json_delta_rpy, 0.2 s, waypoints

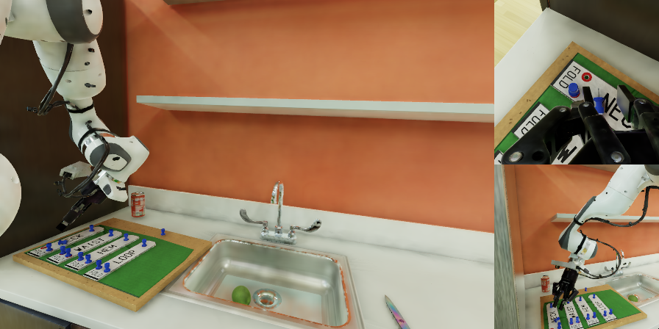R 441 369 203, -37 55 -74, 82 57 1, 28. Camera -78 -368 532, 95 28 -16, 29 -96 5

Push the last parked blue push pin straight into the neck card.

{"arm": {"position": {"x": 0.1, "y": 0.7, "z": -15.8}, "rotation": {"roll": -1.6, "pitch": -0.5, "yaw": -1.3}, "grip": 0.34}}
